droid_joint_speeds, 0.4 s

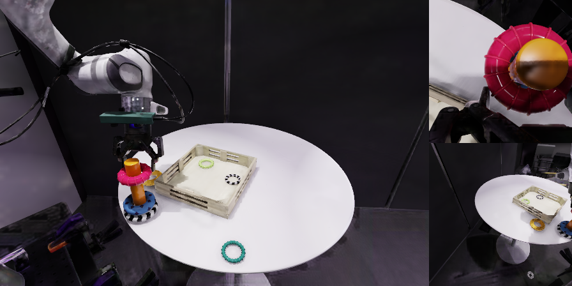R joints 4 5 10 -139 -12 124 -19, 389 61 140, -28 -26 -92, -68 73 0, 86. Camera 185 -486 528, 61 63 -48, 72 -69 -1

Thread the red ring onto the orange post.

[0.01, 0.28, -0.03, -0.02, -0.13, 0.28, 0.13, 0.14]
